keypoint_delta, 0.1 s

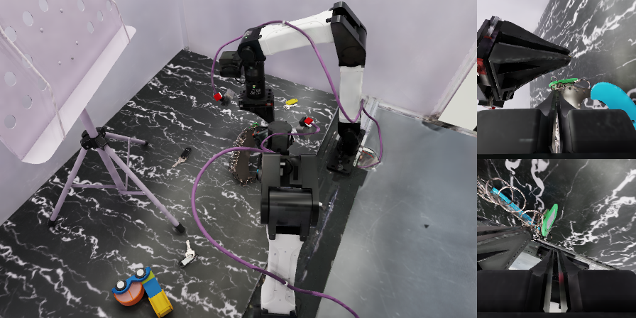R 91 738 727, 9 97 -24, 13 23 97, 8. L 63 738 693, 0 28 96, 41 87 -26, 2. Camera 844, 0 79 62, 100 0 0

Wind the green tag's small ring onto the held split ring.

R512490497430491492431494481 L498507496495503499498512498
